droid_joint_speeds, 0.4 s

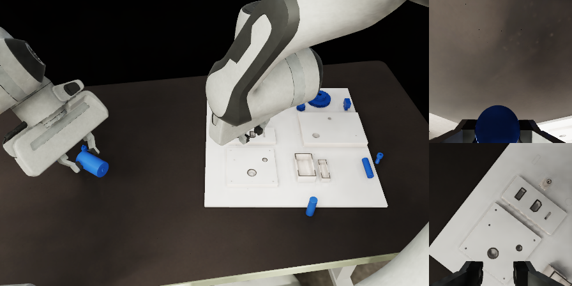R joints 5 14 8 -141 -5 154 30, 467 -132 113, -1 0 -100, 53 -85 0, 27. L joints 11 24 -6 -127 -29 119 19, 448 212 96, -39 -49 -78, 78 -62 0, 32. Camera -107 5 716, 68 -7 -73, -10 -99 0

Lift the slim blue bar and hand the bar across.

[-0.30, -0.12, -0.24, -0.28, 0.13, 0.17, 0.00, 0.61, 0.18, -0.08, 0.17, -0.21, 0.22, -0.02, 0.36, 0.72]
